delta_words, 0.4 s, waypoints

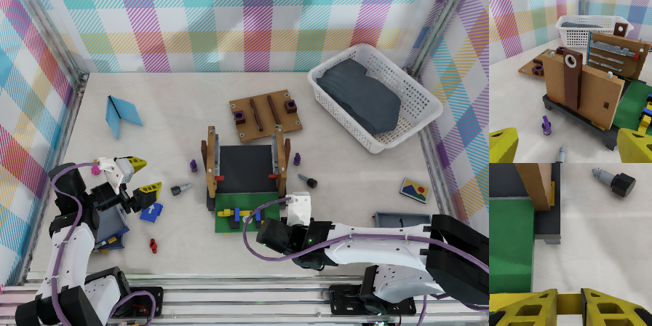R 114 896 344, 0 75 67, 100 -1 2, 15. L -236 776 417, 78 20 59, 60 0 -80, 69. Camera 967, -1 87 50, 100 1 0

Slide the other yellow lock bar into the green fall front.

R left 14 up 1 near 1 tipnear 1 close 15 L right 0 open 1
